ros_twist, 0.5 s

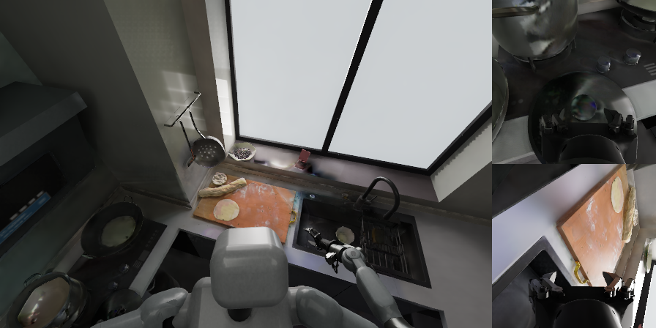R 378 -375 327, 66 41 -63, 53 34 77, 88. L 53 639 270, 38 48 -79, 79 -62 0, 77. Camera -100 -38 1499, 67 -1 -74, -5 -100 -3

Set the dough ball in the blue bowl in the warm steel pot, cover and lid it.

right_twist: {linear: {x: 0.000, y: 0.000, z: 0.000}, angular: {x: 0.00, y: 0.00, z: 0.00}}
right_gripper: {position: 0.089}
left_twist: {linear: {x: 0.010, y: 0.011, z: -0.021}, angular: {x: 0.00, y: 0.00, z: 0.00}}
left_gripper: {position: 0.078}
